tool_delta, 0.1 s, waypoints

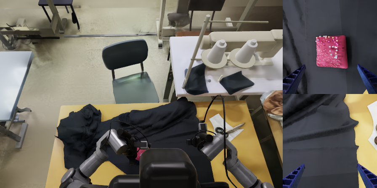R 337 1179 330, -1 91 42, 100 1 1, 102. L -22 1226 272, 42 91 1, 2 0 -100, 103. Camera 1317, 0 88 48, 100 0 0

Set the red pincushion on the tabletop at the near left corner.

R500499499500500499501 L494502524500500500500
